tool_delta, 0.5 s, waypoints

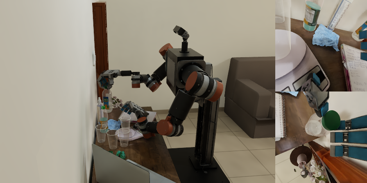R -264 716 2045, 0 100 0, 65 0 -76, 18, tips -98 -68 134, -98 -109 134, -62 -108 118, -36 -124 114. L -49 880 1750, -55 84 -4, -54 -31 78, 137, tips -103 38 147, -153 199 131, -123 216 130, -91 228 130. Camera 936, 0 34 94, 100 0 0

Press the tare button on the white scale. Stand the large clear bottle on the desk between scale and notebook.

R499508460500500496499i500500500m500501499r500500500 L502502473500500500505t500500500i500499500m500499500
